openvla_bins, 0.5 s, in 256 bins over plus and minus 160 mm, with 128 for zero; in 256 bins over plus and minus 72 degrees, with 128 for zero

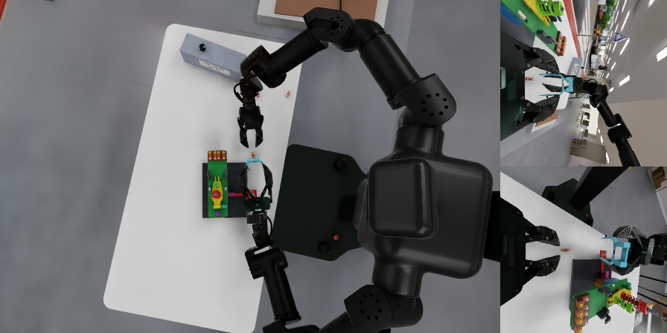R 7 -85 1170, 5 72 70, -100 9 -2, 26. L 16 -5 1057, -9 -99 14, 98 -11 -16, 57. Camera 1193, 1 -11 -99

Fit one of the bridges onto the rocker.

130 139 140 128 128 129 69 128 128 128 128 128 128 43
